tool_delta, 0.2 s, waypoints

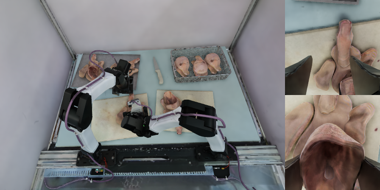R -94 903 411, -25 56 79, 96 4 28, 76. L -156 842 540, 1 92 39, 100 1 -3, 63. Camera 931, -5 85 53, 100 6 0

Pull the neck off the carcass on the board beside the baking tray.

R472507498501490493477 L498526524502504494499
